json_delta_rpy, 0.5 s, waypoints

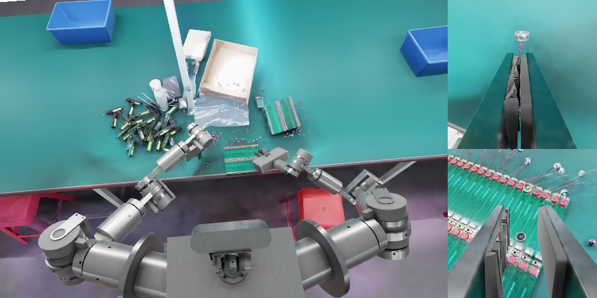R 532 -196 75, 68 36 -64, 45 -89 -3, 17. L 551 124 42, 0 0 -100, 58 -81 0, 1. Camera -105 10 1381, 46 -2 -89, -8 -100 -2

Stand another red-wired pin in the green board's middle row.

{"right": {"position": {"x": -0.1, "y": 0.1, "z": 0.0}, "rotation": {"roll": 0.0, "pitch": 0.0, "yaw": -0.1}}, "left": {"position": {"x": -6.5, "y": -39.0, "z": -2.4}, "rotation": {"roll": -4.5, "pitch": -10.3, "yaw": -27.9}, "grip": 0.00}}
